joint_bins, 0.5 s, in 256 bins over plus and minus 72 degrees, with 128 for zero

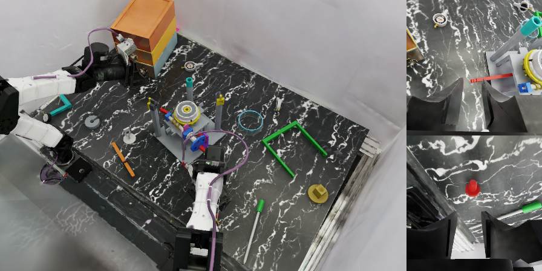R joints 30 68 44 -61 -4 -42, 149 -237 81, 4 8 -100, 95 -31 1, 40. L joints -2 69 38 6 20 -9, 358 228 174, 84 -38 -39, -29 -92 28, 30. Camera -167 -423 1105, 42 31 -85, 60 -80 1

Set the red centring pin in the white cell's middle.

128 128 128 128 128 129 109 128 128 128 128 128 128 85
